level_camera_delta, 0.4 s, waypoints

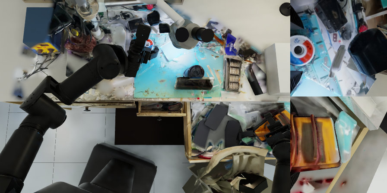R 652 925 12, 49 82 30, 56 -3 -83, 88. L 24 827 366, 26 75 62, 93 0 -38, 76. Camera 849, 2 99 15, 100 -2 0

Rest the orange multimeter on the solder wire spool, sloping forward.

R501497500501500500459 L500500500500500500501
